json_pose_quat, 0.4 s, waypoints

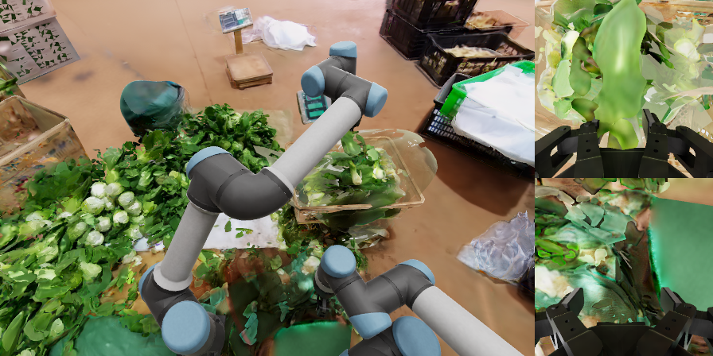R 126 -80 124, 0 0 -100, -99 12 0, 85. L 599 -159 396, -13 -19 -97, -23 96 -16, 41. Camera -110 67 987, 64 4 -77, 6 -100 -1
{"right": {"position": [0.126, -0.080, 0.124], "rotation": [0.001, -0.664, 0.748, 0.002], "gripper": 0.085}, "left": {"position": [0.599, -0.159, 0.396], "rotation": [0.078, 0.110, -0.987, 0.088], "gripper": 0.041}}

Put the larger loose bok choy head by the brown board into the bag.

{"right": {"rotation": [0.002, -0.664, 0.748, 0.002]}, "left": {"position": [0.596, -0.233, 0.376], "rotation": [0.081, 0.058, -0.989, 0.107], "gripper": 0.001}}
